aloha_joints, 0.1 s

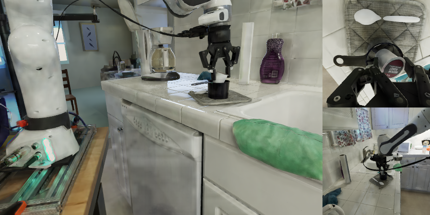R joints 23 5 -20 -122 -1 132 93, 574 27 84, 8 -3 -100, 100 4 7, 47. Camera 271 -630 185, 13 95 -29, 99 -14 -5
[0.401, 0.087, -0.346, -2.134, -0.025, 2.303, 1.627, 0.56]

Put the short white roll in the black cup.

[0.405, 0.073, -0.348, -2.158, -0.056, 2.334, 1.659, 0.17]
